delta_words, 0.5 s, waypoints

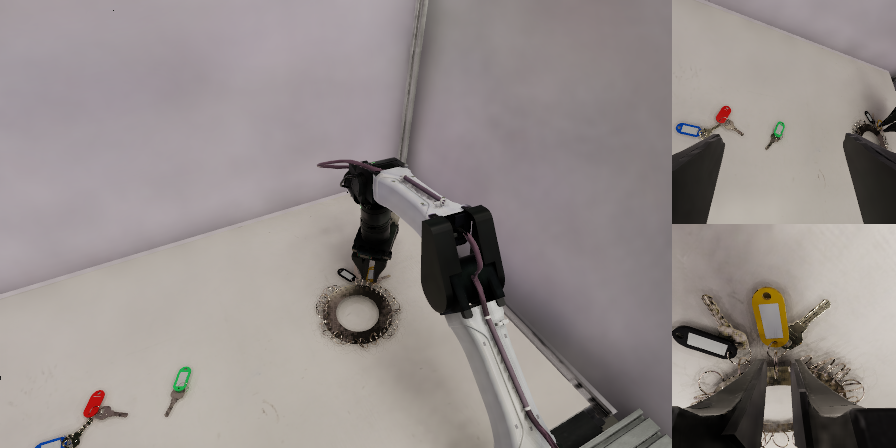R 76 683 616, 8 99 14, 94 -3 -34, 19. L -364 392 185, -26 20 95, 81 -50 32, 86. Camera 714, 0 66 75, 100 0 0

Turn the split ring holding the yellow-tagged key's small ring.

R left 6 down 5 near 3 tipnear 1 ccw 1 tipleft 2 close 1 L right 0
